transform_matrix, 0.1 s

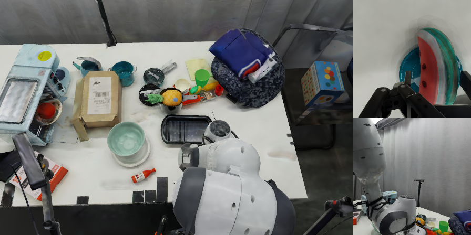R 451 -109 39, -1 1 -100, 33 94 0, 70. Camera 105 34 1136, 45 0 -89, 0 -100 0
matrix: -0.943 0.332 -0.007 0.451 0.332 0.943 0.006 -0.109 0.008 0.003 -1.000 0.039; gripper: 0.070

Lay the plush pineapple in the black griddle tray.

matrix: -0.962 0.271 -0.006 0.451 0.271 0.962 0.006 -0.110 0.007 0.004 -1.000 0.076
